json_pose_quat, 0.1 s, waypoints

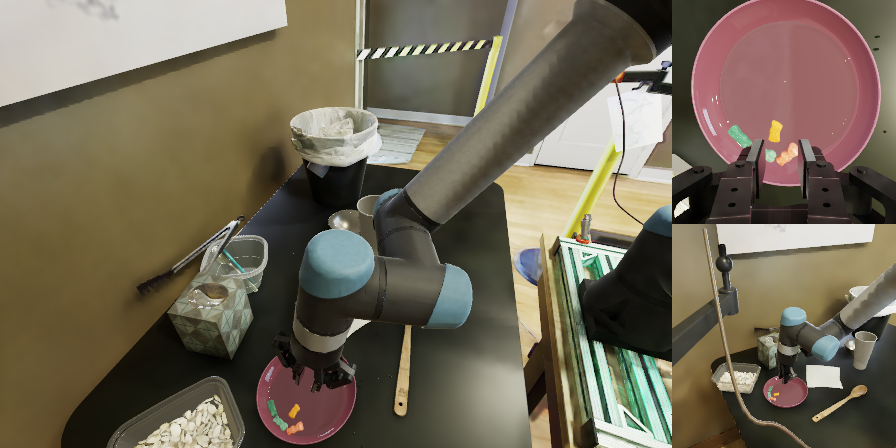R 508 336 115, 20 3 -98, -98 -4 -20, 22. Camera 346 562 637, 33 -73 -60, -92 -39 -3
{"arm": {"position": [0.508, 0.336, 0.115], "rotation": [0.079, -0.717, 0.690, -0.064], "gripper": 0.022}}

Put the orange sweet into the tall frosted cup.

{"arm": {"position": [0.513, 0.338, 0.110], "rotation": [0.079, -0.716, 0.691, -0.062]}}
